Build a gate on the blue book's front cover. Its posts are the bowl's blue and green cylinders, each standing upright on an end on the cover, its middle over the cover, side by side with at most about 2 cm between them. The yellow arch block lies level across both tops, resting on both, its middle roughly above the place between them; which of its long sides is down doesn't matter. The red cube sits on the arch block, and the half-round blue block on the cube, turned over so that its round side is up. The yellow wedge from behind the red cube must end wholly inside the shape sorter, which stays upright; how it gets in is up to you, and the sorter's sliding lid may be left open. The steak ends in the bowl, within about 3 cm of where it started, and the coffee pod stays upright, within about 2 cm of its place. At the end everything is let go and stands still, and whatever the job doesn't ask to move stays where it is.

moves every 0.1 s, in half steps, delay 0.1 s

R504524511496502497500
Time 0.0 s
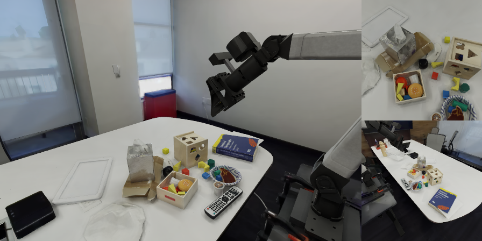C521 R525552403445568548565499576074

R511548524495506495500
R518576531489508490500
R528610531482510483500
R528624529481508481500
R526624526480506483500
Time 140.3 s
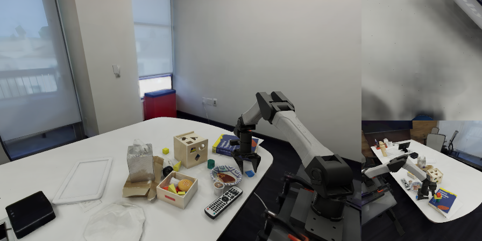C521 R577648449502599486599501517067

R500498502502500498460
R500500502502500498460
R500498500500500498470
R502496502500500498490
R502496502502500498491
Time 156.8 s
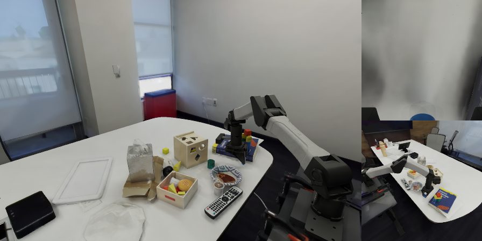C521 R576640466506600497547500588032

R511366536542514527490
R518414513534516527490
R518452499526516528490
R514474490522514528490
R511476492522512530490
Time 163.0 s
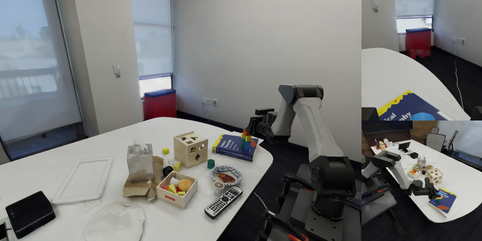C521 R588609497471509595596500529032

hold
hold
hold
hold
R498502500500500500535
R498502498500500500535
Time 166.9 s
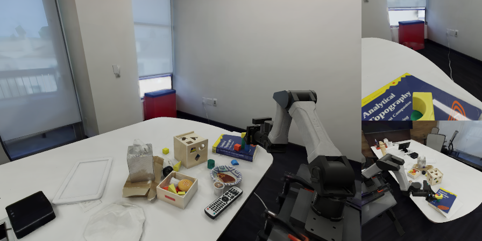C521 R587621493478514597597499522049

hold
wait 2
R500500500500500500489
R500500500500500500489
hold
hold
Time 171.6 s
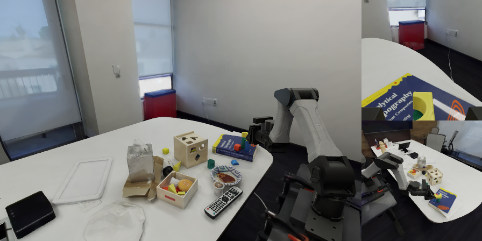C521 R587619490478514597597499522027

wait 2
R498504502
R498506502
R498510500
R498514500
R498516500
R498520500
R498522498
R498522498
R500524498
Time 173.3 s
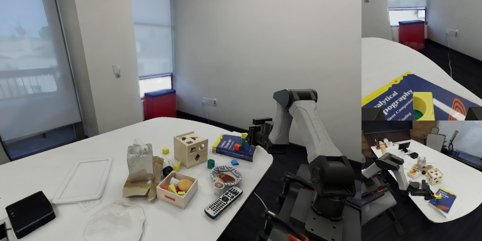C521 R586620490478514597597499522027

hold
hold
hold
R500500500500500502534
R500500500500500502534
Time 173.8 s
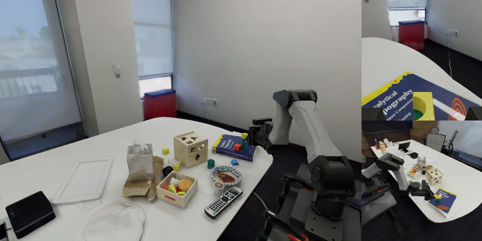C521 R587621490478514597597499522031

R500500500500500502525
hold
hold
hold
R506454485506500501500
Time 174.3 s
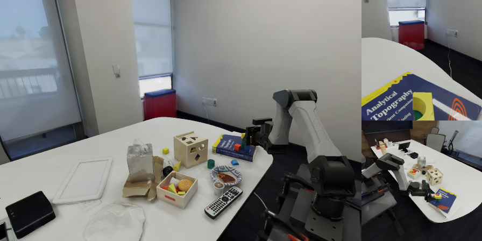C521 R587620490478514597598499522060

R512406472512500500500
R501402456504510503500
R490400458499520504500
R480422473493532507500
R468452483486540510500
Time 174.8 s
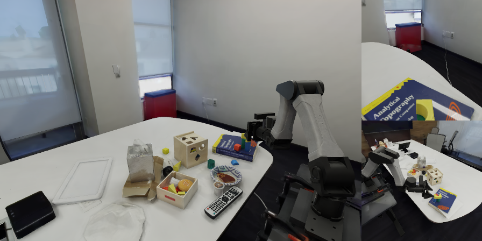C521 R585610485483514597598500518060

R470474487482546511500
R482478485480552511500
R490480488482554509495
R490474497487556508495
R487470504491556507500
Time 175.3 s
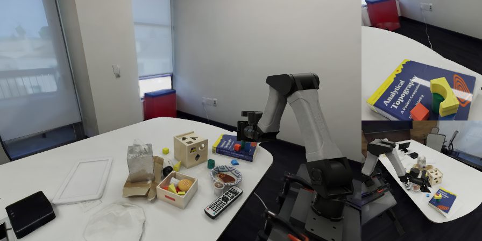C521 R575615479505536593600504494055

R483472504493554507500
R481468505495554507500
R481470507497554510500
R477478507498554510500
R475490506498554510500
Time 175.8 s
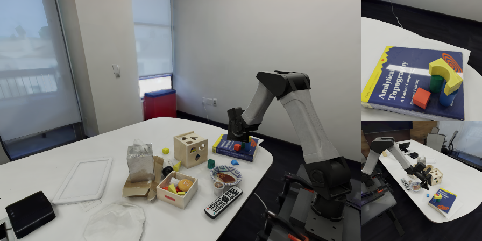C521 R568616478531550581594500465055

R475512502495554509500
R476524500493554509500
R492526515500546510500
R502518529509536509500
R514516528509528507500
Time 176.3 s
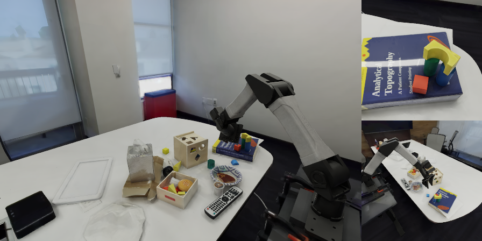C521 R562621478551559563580495440055

R519516523505520505500
R518510515503514505500
R521508511500510502500
R524508512500508502500
R524510514
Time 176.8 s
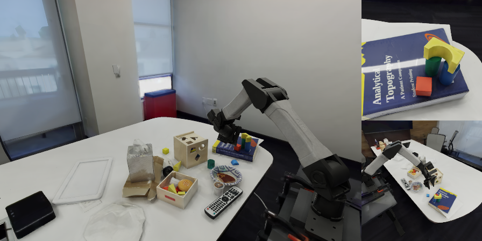C521 R562624482554559560575499433055

R526512512
R524512512500502500500
R521508511
R517506507
R514506502
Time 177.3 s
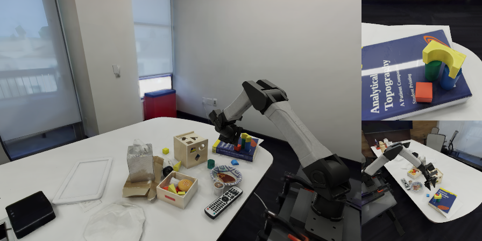C521 R564626484555558560573501432055

R512506502
R512504502
R512502502
R512502502
R512500502
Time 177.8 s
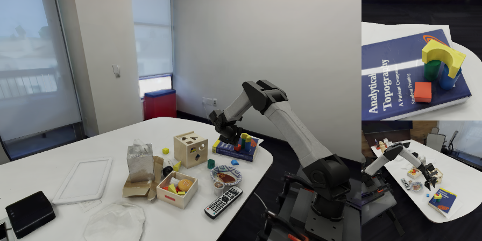C521 R564626484555558560573500432055

R508502501
hold
hold
R496500499
hold
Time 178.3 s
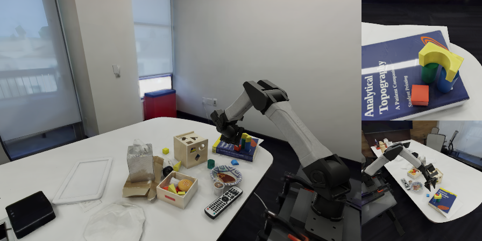C521 R566626484556558559573499432055

R503504509500504500500
R509510518500510500500
R515514521500510500500
R522516517502512500500
R524516514502508500500
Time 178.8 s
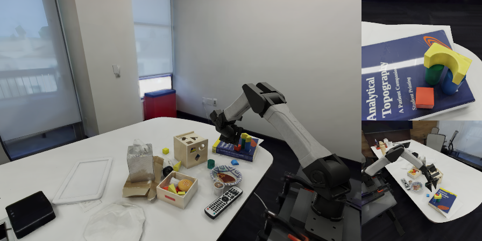C521 R566628487556559558572498431055

R520514513504506501500
R518512513
R516512515
R518512515
R518514515
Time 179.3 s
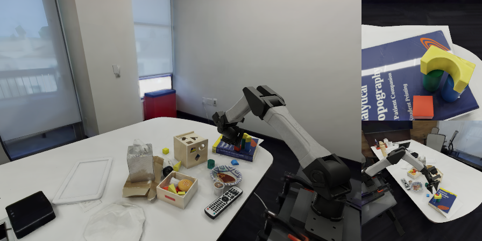C521 R570631490558559557570500429055

R518514513
R516516513
R514514512
R514512512
R513510510
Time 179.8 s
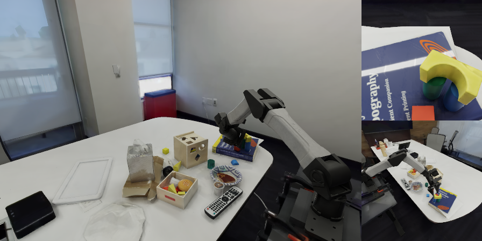C521 R573634493558558557570500428055

R513508510
R511510508
R511510508
R509508505
R506504503
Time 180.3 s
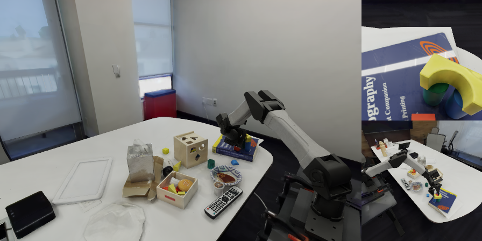C521 R575636495558559557570500429055

R504502503
hold
hold
hold
hold
hold
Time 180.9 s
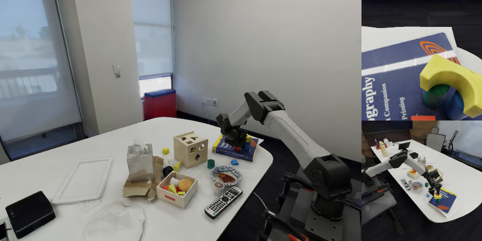C521 R575636495558559557570500429055

hold
hold
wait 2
R500500500500500500460
R500500500500500500460
R500500500500500500475
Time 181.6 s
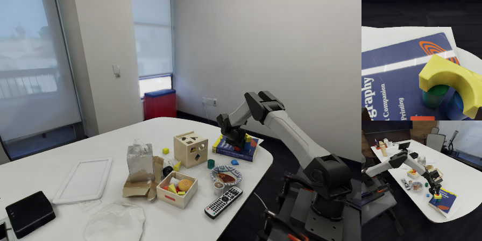C521 R575636495558559556570500429033

R500500498500500500489
R500498500500500500490
R500498498498500500490
R481460491504500501490
R462422484508500501490
R449384464510500503490
R434344454514502504490
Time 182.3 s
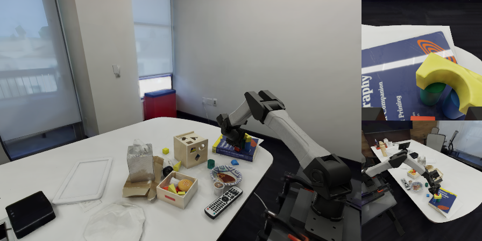C521 R575635493558560555570497429026

R443358475519502505490
R473360494519506505490
R509376491510508503490
R526378486504508501490
R529362498508508501490
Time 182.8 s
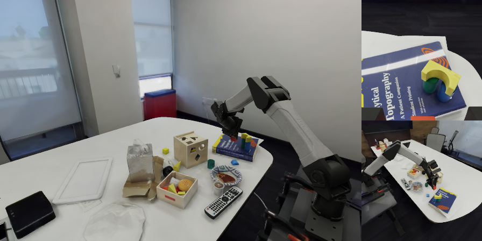C521 R567616487557561556571498430026

R529374506510508503490
R526394512512508504490
R525422508510506503490
R520448503508506503490
R514458502507504505490
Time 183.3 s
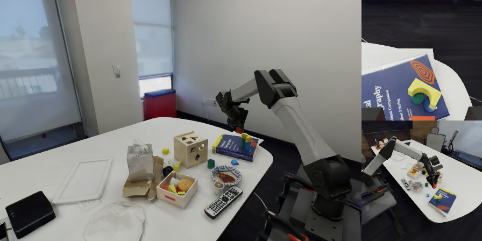C521 R574605486560561552568495427026

R510462503507502505490
R510466503507502505490
R510470503507502505490
R508472503508502503490
R504472499506502503490
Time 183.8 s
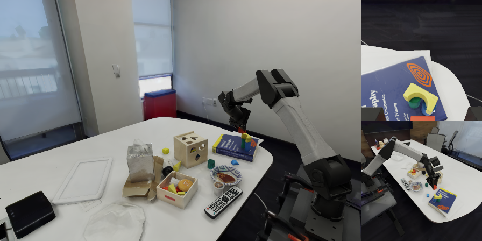C521 R577605487560562551567496426026

R501474496
R499474496
R499474496
R501474496
R499474496
R501474496
R501476496
R500482498
R500492498
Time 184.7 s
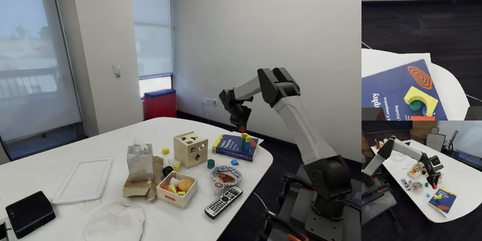C521 R577602487560561552567498425026

R501504496
R501508496
R500506498
hold
hold
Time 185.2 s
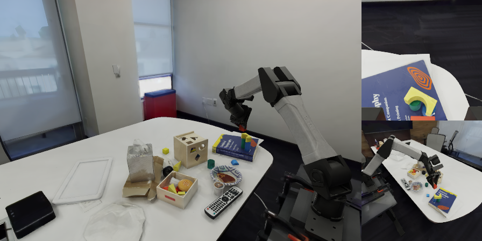C521 R577602487560561552566499425026

R512506514
R526512528
R542514543
R547516552
R534524542
R522542528494494497490
R514548524492494497490
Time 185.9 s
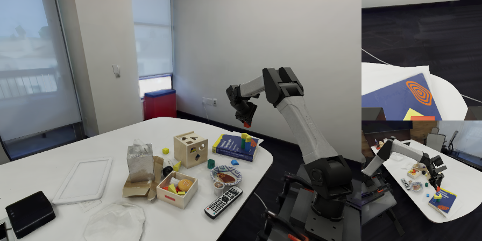C521 R586599493560561552564503423026

R513550522492494497490
R507550517492494497490
R510548514495496495490
R506544511495496495490
R503550507493496495490
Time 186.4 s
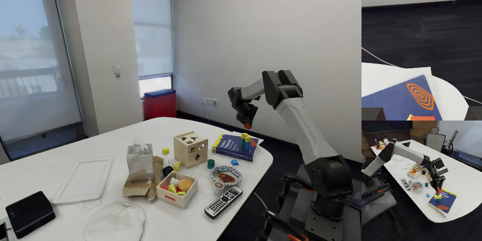C521 R587602496559561553565503424026

R503556505492496497490
R504560503492496497490
R504558499490496497490
R505558493486498496490
R505556491487498494490
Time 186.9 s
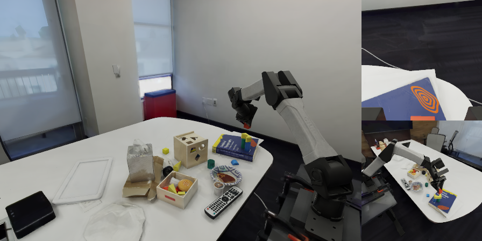C521 R587603498559559555566505425026

R505556493489498494490
R505550495489498494490
R505550493489498494490
R505544493490498497490
R503522496494498497490
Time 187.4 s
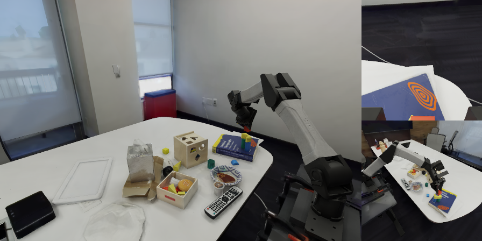C521 R587608496559561553566501425026

hold
R502496502
R502496502
hold
hold
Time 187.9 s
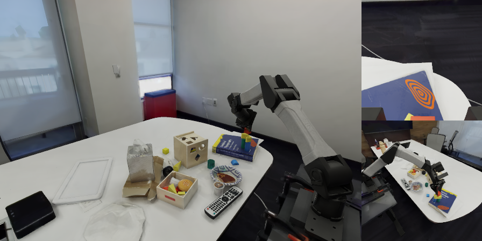C521 R588610496559561553567499426026

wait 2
R500502502
R500508502
R500512502
R502518500
R502522498
R503526496
R501528494
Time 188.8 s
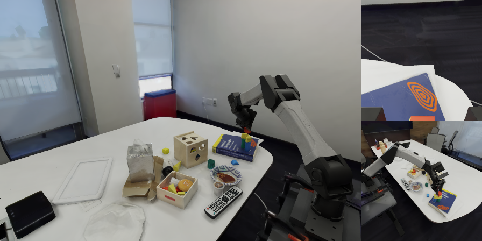C521 R588610498559560554567501426026

R501526492
R501522494
R501518494
R501518496
R501516496
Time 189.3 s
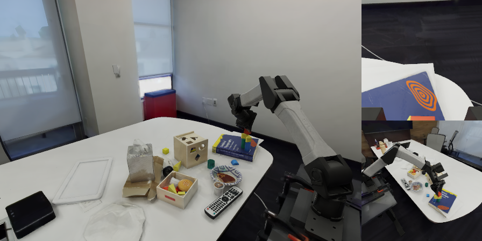C521 R588612497559560553567501425026

R501516496
R501514496
R501508496
hold
hold
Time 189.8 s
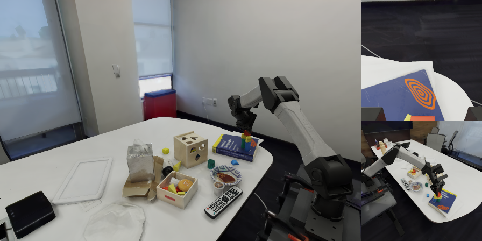C521 R588614497559561553567499425026

hold
hold
R498500500500500500540
R498498500500500500540
R498498500500500500530
R498498500500500500509
